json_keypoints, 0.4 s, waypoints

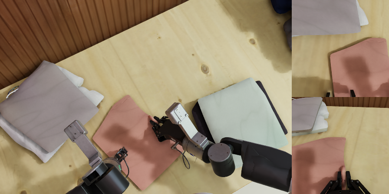R 374 -136 19, 79 31 -52, 30 -95 -12, 10. L 331 24 25, 32 -18 -93, 17 -95 25, 45. Camera 109 41 1092, 31 -17 -94, -48 -88 0
{"right": {"points": [278.5, -173.7, 81.6, 369.3, -122.0, 20.8, 378.1, -150.0, 17.2]}, "left": {"points": [292.8, 46.0, 136.4, 336.8, -6.7, 32.8, 326.0, 55.0, 17.0]}}

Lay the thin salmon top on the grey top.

{"right": {"points": [278.5, -173.2, 81.7, 370.7, -125.8, 20.5, 376.7, -144.7, 18.1]}, "left": {"points": [292.1, 47.9, 135.2, 334.3, 3.2, 28.9, 324.6, 52.9, 16.9]}}
